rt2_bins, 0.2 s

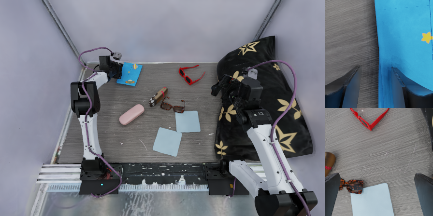R 315 -277 260, 91 1 -41, -15 -92 -35, 89. L 630 302 37, 79 -13 -60, -25 -96 -12, 37. Camera -115 -8 856, 50 1 -87, -1 -100 -2

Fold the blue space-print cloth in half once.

0 128 128 128 128 128 128 0 118 130 154 127 130 128 96
